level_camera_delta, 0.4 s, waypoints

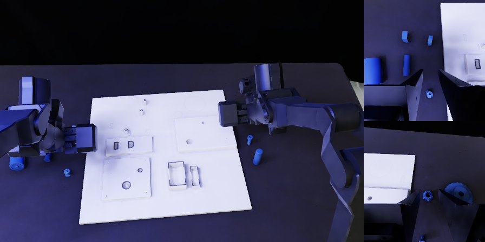R 176 662 602, -10 72 68, 99 0 14, 31. L -281 650 479, -3 87 49, 100 0 7, 27. Camera 713, 0 76 65, 100 0 0

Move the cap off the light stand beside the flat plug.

R500500500500500500499 L504516456500500500499
